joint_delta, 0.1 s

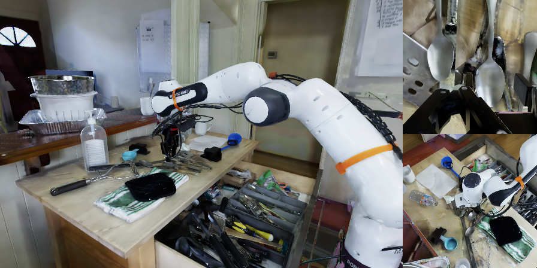R joints 4 48 -7 -61 5 107 -26, 759 -3 45, -3 0 -100, -40 92 1, 53. Camera 15 626 464, 64 -71 -30, -74 -67 2

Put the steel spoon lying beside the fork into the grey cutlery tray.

R500503504482500536487501
